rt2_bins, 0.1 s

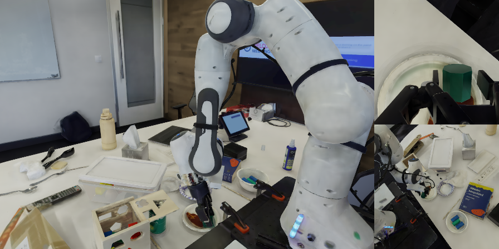R 298 46 43, -36 -19 -91, -56 82 5, 55. Camera -111 556 653, 69 -63 -34, -67 -75 3

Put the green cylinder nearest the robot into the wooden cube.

0 128 128 128 128 128 128 98
